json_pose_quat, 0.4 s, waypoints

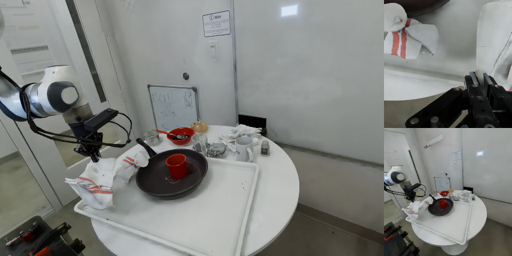R 411 183 201, 0 -1 -100, -94 -35 1, 10. Camera 128 -524 584, 70 56 -43, 56 -81 -15
{"arm": {"position": [0.411, 0.183, 0.201], "rotation": [0.005, 0.822, -0.570, 0.002], "gripper": 0.010}}

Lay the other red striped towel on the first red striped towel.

{"arm": {"position": [0.479, 0.209, 0.161], "rotation": [0.004, 0.821, -0.571, -0.002], "gripper": 0.000}}
